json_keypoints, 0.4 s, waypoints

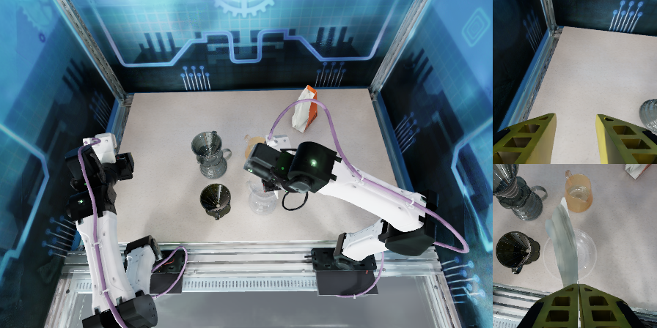R 174 -79 292, 50 10 -86, 16 -99 -2, 0. L 249 372 268, 81 15 -57, 17 -98 0, 35. Camera -157 -12 941, 49 2 -87, -1 -100 -2
{"right": {"points": [113.8, -91.1, 395.3, 171.9, -69.0, 292.2, 175.2, -88.8, 291.8]}, "left": {"points": [152.1, 354.7, 336.5, 253.9, 345.0, 268.1, 244.4, 399.2, 268.3]}}

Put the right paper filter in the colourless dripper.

{"right": {"points": [139.4, -81.7, 375.7, 185.3, -56.1, 267.4, 189.1, -75.7, 266.2]}, "left": {"points": [151.9, 354.4, 336.5, 253.9, 344.2, 268.2, 244.2, 399.4, 268.4]}}
